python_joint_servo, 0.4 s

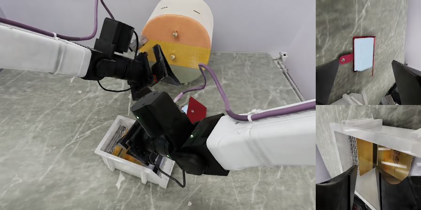R joints 55 97 45 8 9 80, 238 49 61, 54 50 -67, -26 -67 -70, 34. L joints -31 118 79 2 26 -46, 406 -46 100, 40 -74 -55, -13 -64 76, 92. Camera -14 -20 501, 66 -1 -75, 1 -100 3
right.servo_j([0.966, 1.689, 0.786, 0.148, 0.163, 1.395])
right.gripper.move(0.034)
left.servo_j([-0.533, 2.059, 1.373, 0.027, 0.450, -0.806])
left.gripper.move(0.092)

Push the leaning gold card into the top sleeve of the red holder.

right.servo_j([0.965, 1.710, 0.781, 0.162, 0.161, 1.397])
